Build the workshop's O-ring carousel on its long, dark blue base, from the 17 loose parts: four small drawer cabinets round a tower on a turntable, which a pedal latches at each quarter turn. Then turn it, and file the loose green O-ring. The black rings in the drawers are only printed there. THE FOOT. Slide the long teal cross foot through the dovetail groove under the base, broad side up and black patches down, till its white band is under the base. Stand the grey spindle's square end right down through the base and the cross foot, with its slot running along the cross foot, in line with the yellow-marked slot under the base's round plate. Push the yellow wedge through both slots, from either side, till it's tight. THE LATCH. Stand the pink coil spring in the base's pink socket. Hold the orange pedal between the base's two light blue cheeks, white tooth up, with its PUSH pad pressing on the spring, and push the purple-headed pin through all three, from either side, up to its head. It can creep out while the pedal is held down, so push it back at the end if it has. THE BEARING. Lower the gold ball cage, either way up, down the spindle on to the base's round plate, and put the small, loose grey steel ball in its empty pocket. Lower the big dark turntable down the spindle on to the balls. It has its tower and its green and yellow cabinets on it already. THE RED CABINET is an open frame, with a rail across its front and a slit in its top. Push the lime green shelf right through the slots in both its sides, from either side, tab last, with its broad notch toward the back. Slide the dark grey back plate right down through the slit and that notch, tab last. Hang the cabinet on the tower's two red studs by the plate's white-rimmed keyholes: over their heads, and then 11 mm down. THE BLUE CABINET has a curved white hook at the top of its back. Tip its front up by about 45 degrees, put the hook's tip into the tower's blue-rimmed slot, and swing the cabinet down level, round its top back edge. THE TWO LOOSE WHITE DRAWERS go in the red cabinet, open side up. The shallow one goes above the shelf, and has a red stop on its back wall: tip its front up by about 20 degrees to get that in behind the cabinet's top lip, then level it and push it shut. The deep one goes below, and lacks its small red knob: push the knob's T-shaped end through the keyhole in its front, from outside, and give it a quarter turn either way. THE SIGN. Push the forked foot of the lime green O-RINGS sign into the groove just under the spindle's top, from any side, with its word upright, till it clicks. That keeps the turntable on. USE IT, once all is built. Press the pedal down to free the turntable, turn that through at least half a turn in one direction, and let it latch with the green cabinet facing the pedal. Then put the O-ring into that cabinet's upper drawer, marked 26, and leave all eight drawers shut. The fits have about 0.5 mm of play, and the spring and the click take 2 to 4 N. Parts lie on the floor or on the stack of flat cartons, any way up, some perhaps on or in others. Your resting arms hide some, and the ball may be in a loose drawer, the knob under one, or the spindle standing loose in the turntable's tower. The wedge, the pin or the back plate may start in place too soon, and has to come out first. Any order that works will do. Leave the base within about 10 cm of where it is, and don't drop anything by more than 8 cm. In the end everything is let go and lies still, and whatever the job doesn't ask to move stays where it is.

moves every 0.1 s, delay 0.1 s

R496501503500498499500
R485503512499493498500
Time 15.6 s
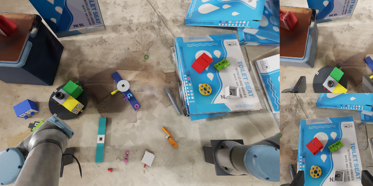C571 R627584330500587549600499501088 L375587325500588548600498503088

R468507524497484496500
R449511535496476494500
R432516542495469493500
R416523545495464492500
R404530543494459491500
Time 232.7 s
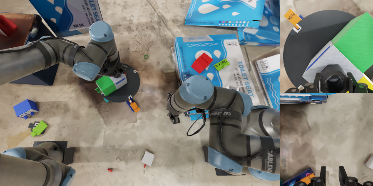C571 R537667285499600500510500401023 L470675338499600500401499516044

L499516499
L499515500
L500510500
L500509500
L499510500
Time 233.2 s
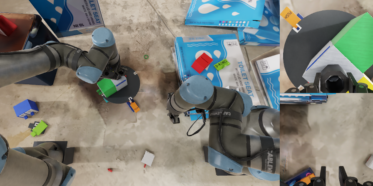C571 R537667285499600500510500401023 L470681338499600500401499516044

L499511500
L499510500
L500508500
L499509499
L499508500
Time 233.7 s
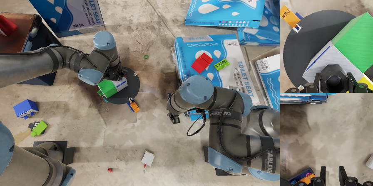C571 R537667285499600500510500401023 L470685338499600500401499516044

L499507500
L500506500
L500506500
L499506500
L499505500
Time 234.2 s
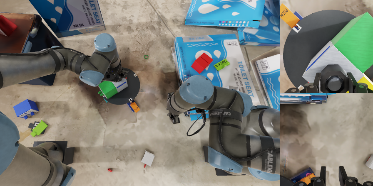C571 R537667285499600500510500401023 L470688338499600500401499516044

L499504499
L499503500
L499503500
L500504500
L500504500
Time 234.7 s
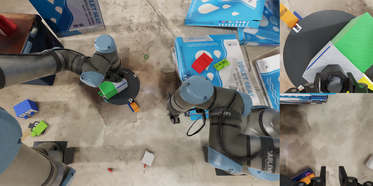C571 R537667285499600500510500401023 L470689338499600500401499516044

L499504500
L499503500
L499503500
L499503500
L499503500
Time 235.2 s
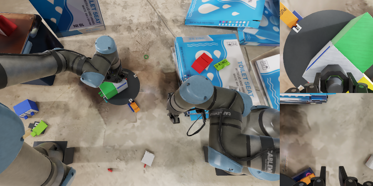C571 R537667285499600500510500401023 L470690338499600500401499516044

L499503500
L500503500
L499504500
L499503500
hold
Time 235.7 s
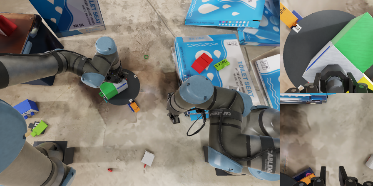C571 R537667285499600500510500401023 L470692338499600500401499516044

hold
hold
hold
L500500500500500500540
L500499500500500500540
L500499500500500500540
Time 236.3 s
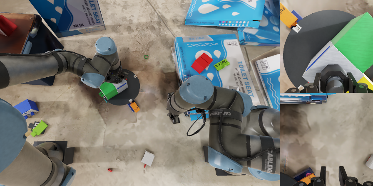C571 R537667285499600500510500401023 L470692338499600500401499516047

L500499500500500500536
L500477499500500500524
L499455499500499500512
L486443497501493501500
L473449495501488501500
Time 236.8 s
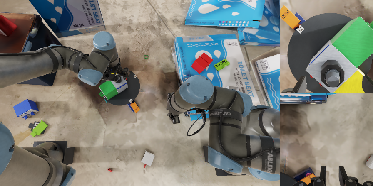C571 R537667285499600500510500401023 L469682338499600500401499515087

L458458491501482502500
L453463490501480502500
L450466488502478502500
L450465489502479501500
L468478492501487501500
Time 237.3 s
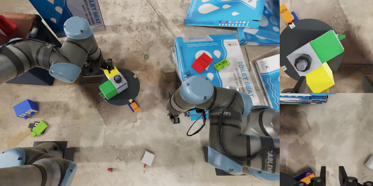C571 R537667285499600500510500401023 L448662333496600501402496483087

L487491497500495501500
hold
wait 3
L496500502500498500500
L482500507501492500500
L461501514501483501500
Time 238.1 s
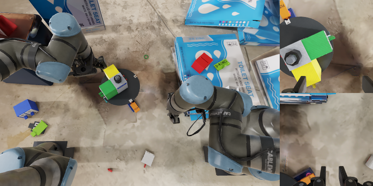C571 R537667285499600500510500401023 L443659333495600501403496477087

L439501519502475502500
L420500520503468503500
L405500517503462504500
L393500510503457504500
L384500500503454505500
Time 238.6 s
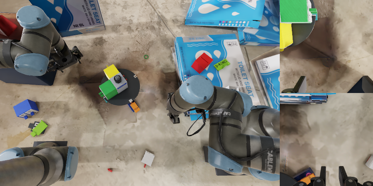C571 R537667285499600500510500401023 L411660340490600501424493436087

L379500488504452505500
L380500476504450506500
L385500465504450506500
L393499455503452506500
L404499448502455506500
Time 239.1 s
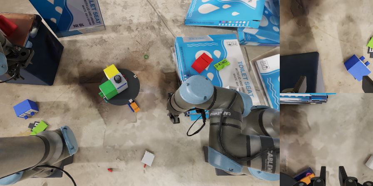C571 R537667285499600500510500401023 L352660329482598495499495400087

L417499444502459506500
L432500446502463506500
L447500452502470505500
L463500462501477503500
L478499476500486502500
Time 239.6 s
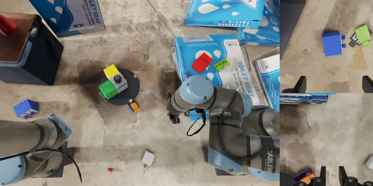C571 R537667285499600500510500401023 L323659306479597486551499414087

L491500489500494501500
L498500497
hold
hold
hold
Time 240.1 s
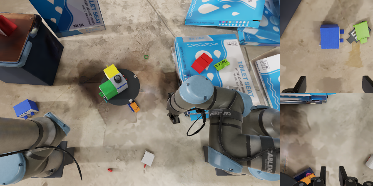C571 R537667285499600500510500401023 L320659303479597485556500417087

L499504500
L496515502
L493531505
L492546506
L493557506
L496563503
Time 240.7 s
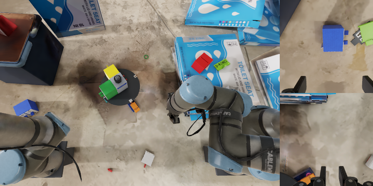C571 R537667285499600500510500401023 L317674305478597485556500417087

L499565501
L504563497
L507558495
L509549493
L508537494
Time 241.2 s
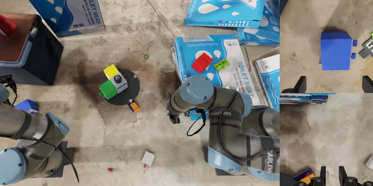C571 R537667285499600500510500401023 L318699304478597485556500417087

L506522496
L503510498
L501503499
hold
hold
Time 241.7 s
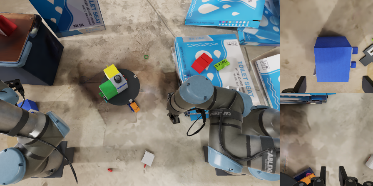C571 R537667285499600500510500401023 L320707303478597485556500417087

hold
L500506499
L499511498
L499516497
L499515497
L499510498500499499500
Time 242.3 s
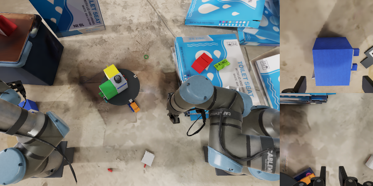C571 R537667285499600500510500401023 L320711302478597485556500417087

L499509499
L498509499
L498510499
L498509499
L498508499
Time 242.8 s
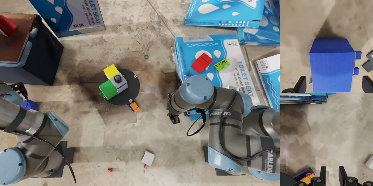C571 R537667285499600500510500401023 L319715302479597485557499418087

L498508499
L498507499
L498507499
L498506499
L498505500
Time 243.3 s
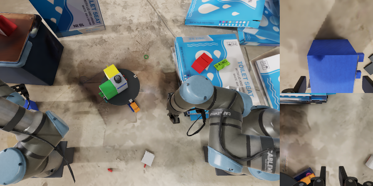C571 R537667285499600500510500401023 L319719301479597485557499418087

L499505500
L499504500
L499504500
L499503500
L498503500
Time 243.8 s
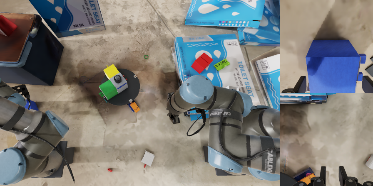C571 R537667285499600500510500401023 L318721301479597485557499418087

L498503500
L499503500
L499503500
L499502499
L499503499
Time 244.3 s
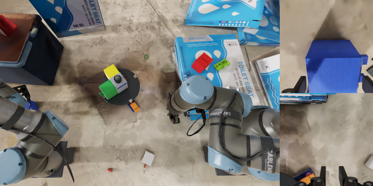C571 R537667285499600500510500401023 L318722301479597485557499418087

L499502500
L500503500
L499502500
L499503500
L499503500
